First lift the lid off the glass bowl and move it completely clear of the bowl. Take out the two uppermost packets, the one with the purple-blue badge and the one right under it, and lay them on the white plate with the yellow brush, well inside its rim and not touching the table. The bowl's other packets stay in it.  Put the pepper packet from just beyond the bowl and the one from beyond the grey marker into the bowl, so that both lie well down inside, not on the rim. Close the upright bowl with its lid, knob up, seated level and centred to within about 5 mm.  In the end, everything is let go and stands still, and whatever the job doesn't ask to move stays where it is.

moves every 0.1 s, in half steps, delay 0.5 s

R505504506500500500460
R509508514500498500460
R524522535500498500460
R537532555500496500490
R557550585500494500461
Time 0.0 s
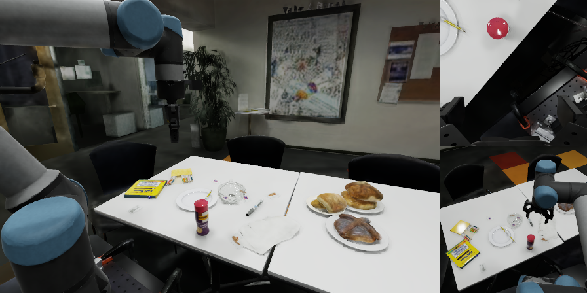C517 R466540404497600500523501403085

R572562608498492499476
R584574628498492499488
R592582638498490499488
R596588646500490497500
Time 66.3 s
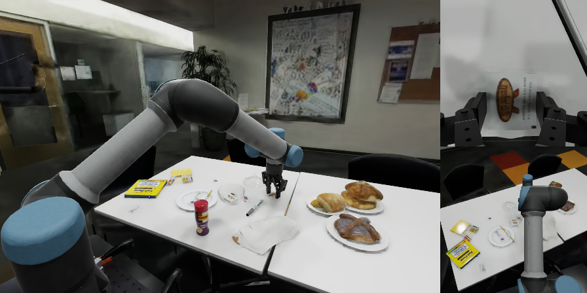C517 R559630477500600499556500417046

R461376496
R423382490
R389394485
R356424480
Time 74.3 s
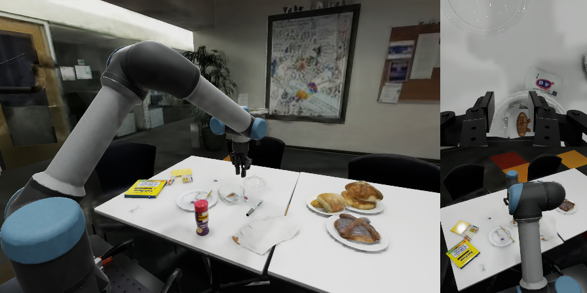C517 R523606487500600500556500417033

R531510538
R517510520
R509510512
R504510505
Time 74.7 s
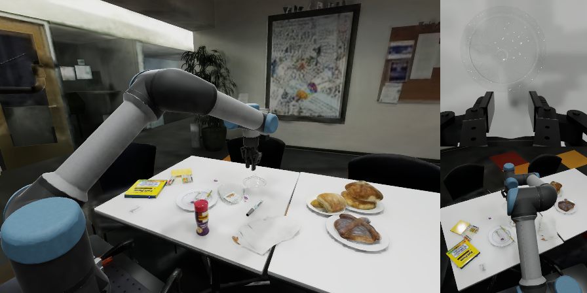C517 R536605503500600500556500417033

R502510501
R500510500
R500508500
R500506500
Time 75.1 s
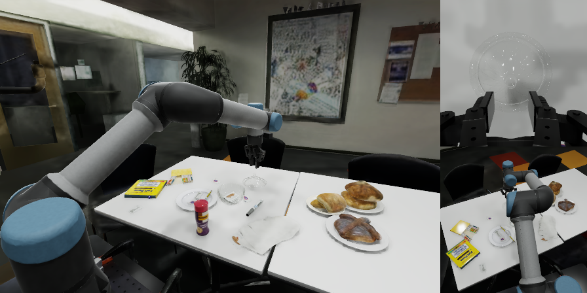C517 R541605509500600500556500417033

hold
hold
hold
hold
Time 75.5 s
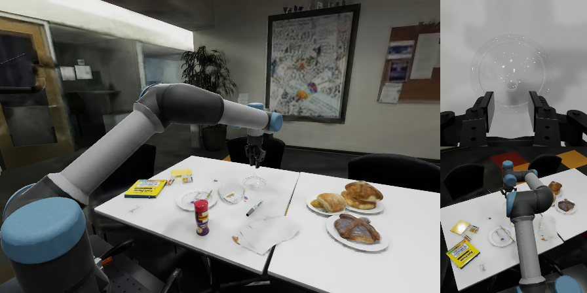C517 R541605509500600500556500417033

hold
R500506500
R500512500
R502528501
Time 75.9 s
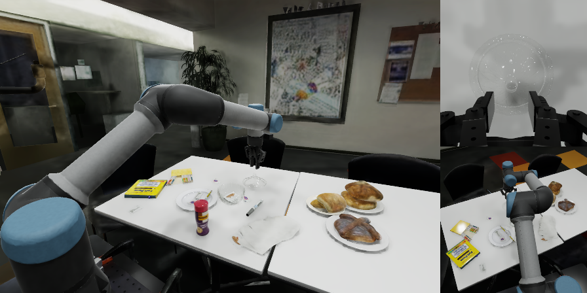C517 R542606509500600500556500417033

R502540501
R500550500
R500556500
R498550499
R498544499
R498532499
R498522499
R498514499
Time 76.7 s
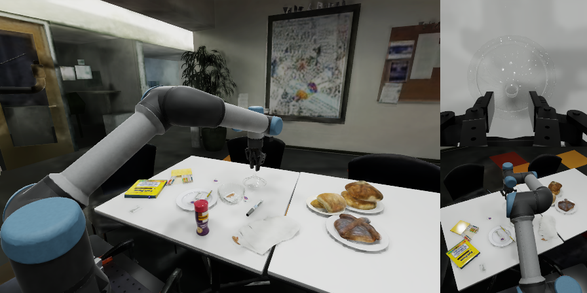C517 R542609510500600500556500417033

R498510499
R498506499500500500467
R498504499500500500467
R498500499500500500467
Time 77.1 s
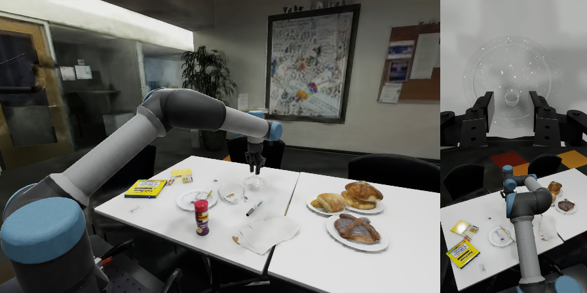C517 R542615510500600500556500417033

hold
R500496500500500500481
R500496500500500500487
R500496500500500500487
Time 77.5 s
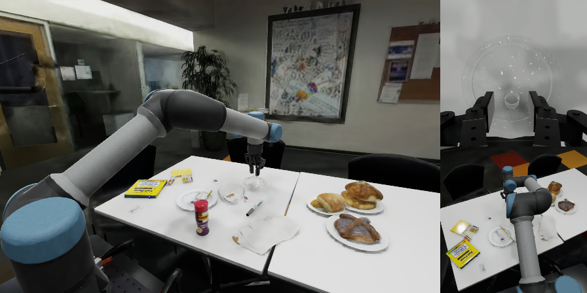C517 R542616510500600500556500417033

R500496500500500500487
hold
hold
hold
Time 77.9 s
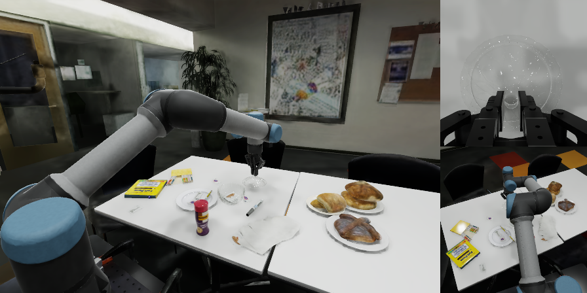C517 R542617509500600500556500417014

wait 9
R500486500
R500476500
R500446500
R502416501
R494388491
R486370482
R461382451
R440402423
R416432392
R399454367
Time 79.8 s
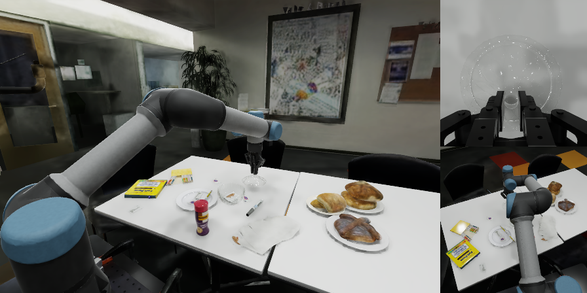C517 R541613509499600499556500417014

R389470355
R383480346
R389486355
R396488362
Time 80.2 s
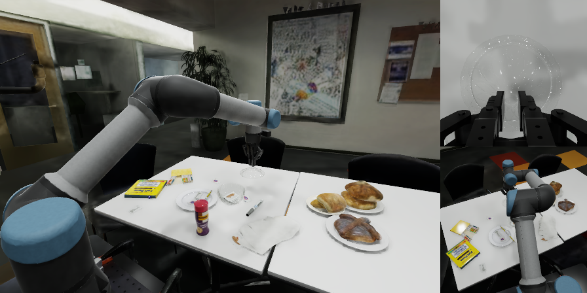C517 R537601504499600499556500417014

R415498387
R431506406
R455514437
R474518458
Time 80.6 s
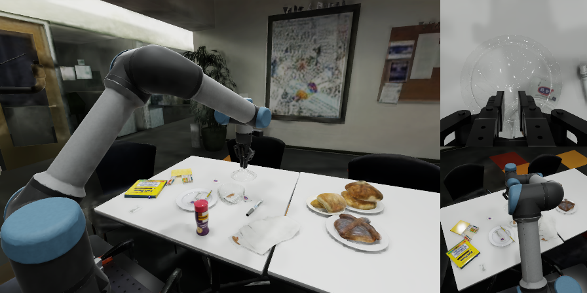C517 R523597488499600499556500417014

R490514477
R498506489
R504500495
R504494498
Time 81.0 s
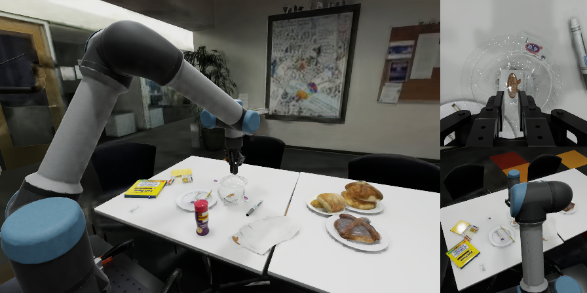C517 R512598473499600499556500417014

R506492499
R506492499
R506492499
R504494501
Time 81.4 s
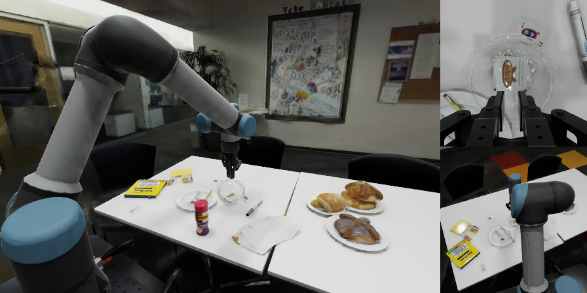C517 R509601470499600499556500417014

R504496501
hold
hold
hold
hold
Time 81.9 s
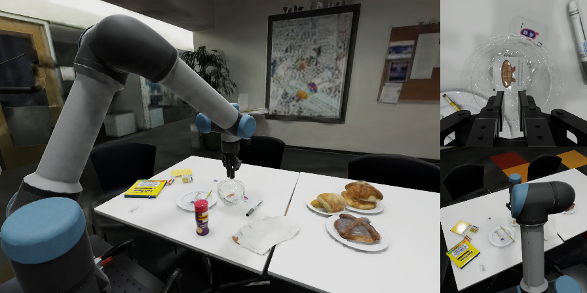C517 R509601469499600499556500417014

R499506502
R499512502
R499518502
R499526502
R497530500
R496532499
R494526498
R494522498
R494518498
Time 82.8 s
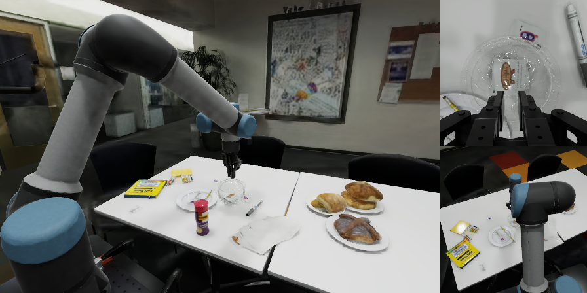C517 R510600470500600500556500417014

R494514498
R494514498
R494512498
R494512498
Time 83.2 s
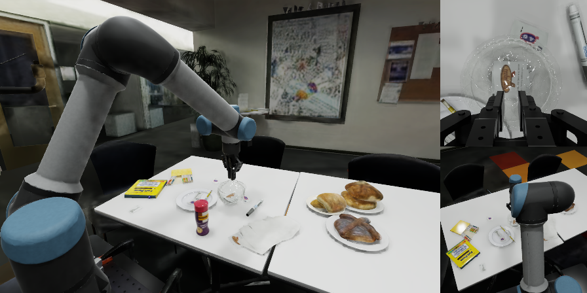C517 R510602470500600500556500417014

R496508499
R498506499
R498502499
hold
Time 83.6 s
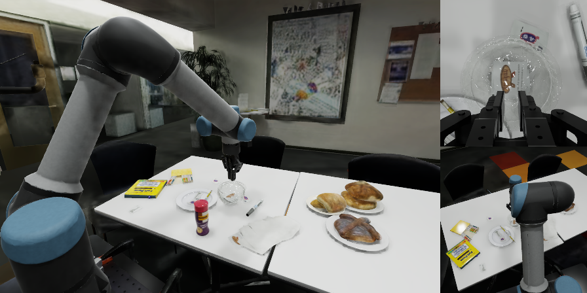C517 R510603470500600500556500417014

hold
hold
R500498500500500500519
R500498500500500500519
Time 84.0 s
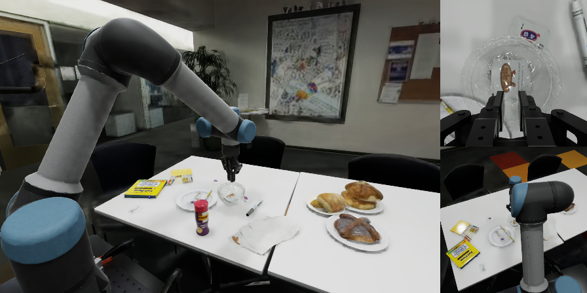C517 R509604469500600500556500417014

R500498500500500500519
R500498500500500500519
R500498500500500500512
hold
hold
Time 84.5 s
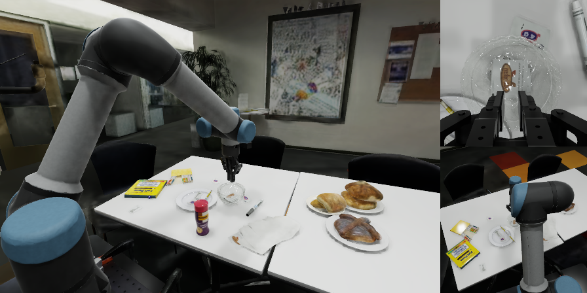C517 R509604470500600500556500417014

hold
hold
hold
hold
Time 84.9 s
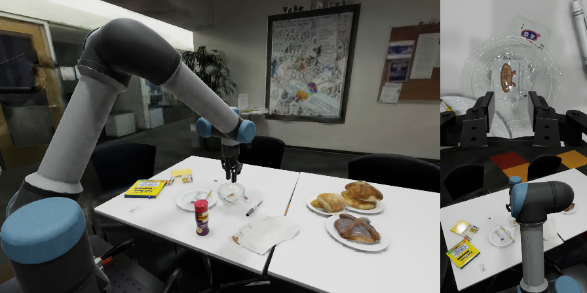C517 R509604470500600500556500417032

hold
R502488501500500500540
R502480501500500500540
R502452501500500500540
R502426501500500500540
R502396501501500498539
R503376502501500498524
R503376502501500498512
R503382502501500498512
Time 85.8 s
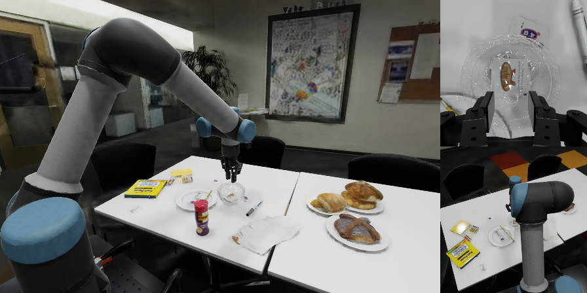C517 R509604469499600499556500417040

R502406501
R502426501
R502450501
R502468501
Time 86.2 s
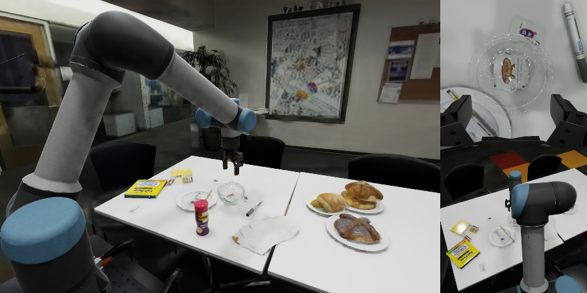C517 R509596469499600499556500417073

R503480502
R503488502
R503492502
R502496501
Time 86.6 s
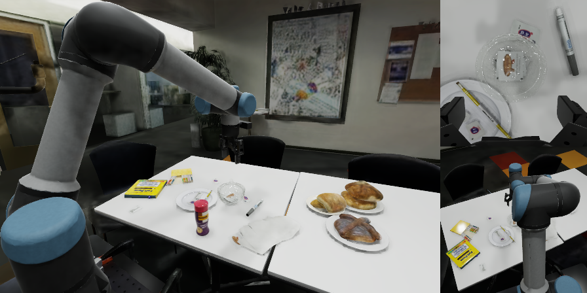C517 R509583469499600499556500417085

hold
hold
hold
hold
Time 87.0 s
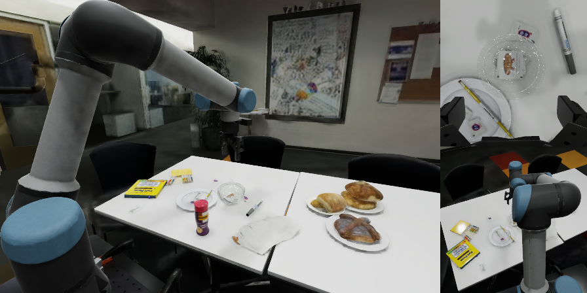C517 R509580469500600499556500417085

hold
hold
hold
hold
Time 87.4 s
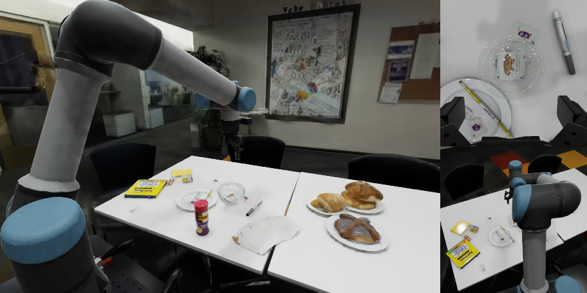C517 R509579470500600500556500417085

hold
hold
hold
hold
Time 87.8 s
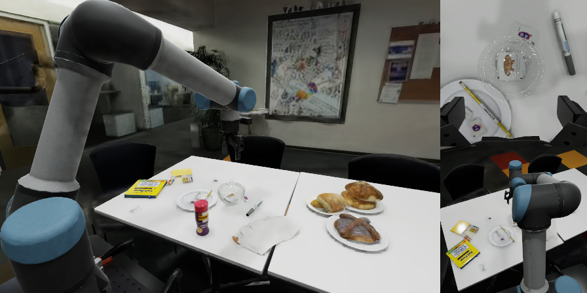C517 R510579470500600500556500417085

hold
hold
hold
hold
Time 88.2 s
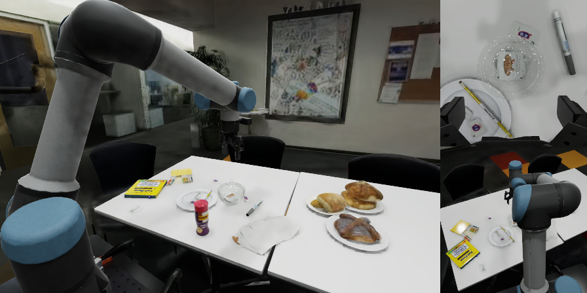C517 R509579470500600500556500417085

done
